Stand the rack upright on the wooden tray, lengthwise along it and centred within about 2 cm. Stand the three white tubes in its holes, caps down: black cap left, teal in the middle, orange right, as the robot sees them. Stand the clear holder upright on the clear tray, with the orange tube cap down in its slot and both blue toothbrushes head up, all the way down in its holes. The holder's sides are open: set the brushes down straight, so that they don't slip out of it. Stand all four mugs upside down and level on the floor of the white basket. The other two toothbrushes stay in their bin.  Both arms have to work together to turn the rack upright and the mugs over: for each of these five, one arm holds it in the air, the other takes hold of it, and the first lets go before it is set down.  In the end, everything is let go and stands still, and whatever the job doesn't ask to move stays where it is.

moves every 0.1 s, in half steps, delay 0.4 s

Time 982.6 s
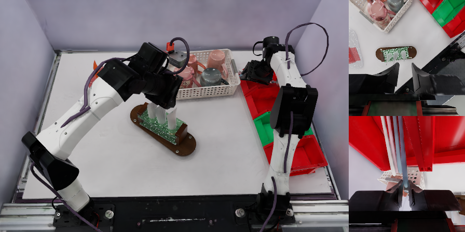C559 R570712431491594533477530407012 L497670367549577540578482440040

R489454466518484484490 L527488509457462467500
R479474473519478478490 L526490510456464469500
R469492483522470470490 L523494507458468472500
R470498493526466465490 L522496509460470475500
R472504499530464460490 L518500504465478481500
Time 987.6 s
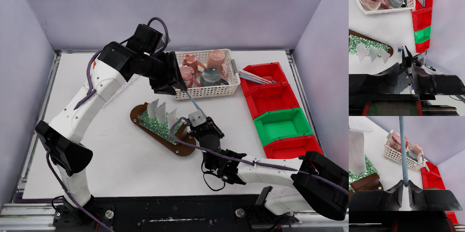C559 R529701370489514598584448517012 L506663372560574531579439493040

R517496499505508504490
R511496501504506502490
R507496502
R504502502
R503504500
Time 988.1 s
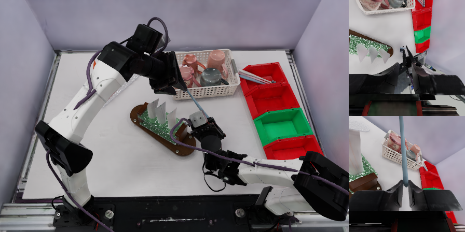C559 R531701369491512599585448514012 L506663372560573531579438493040

R501506502
R500506500
R500506500
R501504502
R500504500
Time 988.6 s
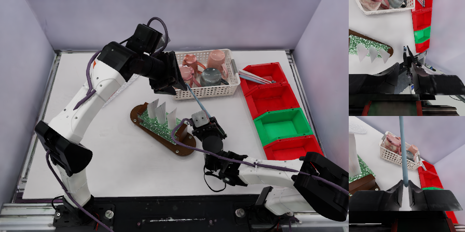C559 R531700369493510599585449511012 L506663372560573531579439493040

R500504500
R498504501
R500504500
R500504500
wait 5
L504504502
L506506505497502500500
L514514512
L522524519496504498500
L532536526493506498500
L538546529492506499500
L539548528492506499500
L532538518494504499500
L530528512496504498500
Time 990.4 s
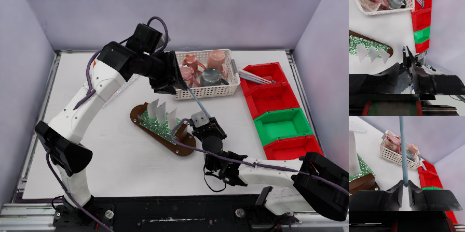C559 R531700369493510599585448512012 L507662372561573532578438492040

L529524511
L527532512494504499500
L529538511493504500500
L529538508493504500500
L529536505493504500500
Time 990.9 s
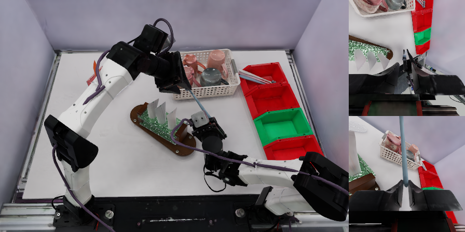C559 R531700369493510599585449512012 L510667376561573531578438492040

L530534502494504499500
L527532502493502500500
L521534501493502500500
L518536501491502502500
L516538501490502503500
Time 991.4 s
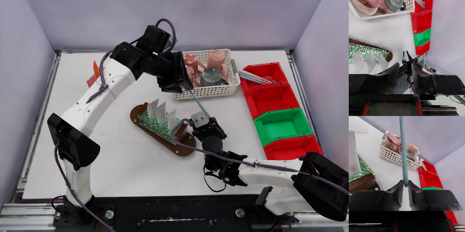C559 R531700369493510599585449512012 L512668378562573530578438492040

L514536499490502503500
L514534499490502503500
L514532499491502502500
L510522497493500500500
L505508496
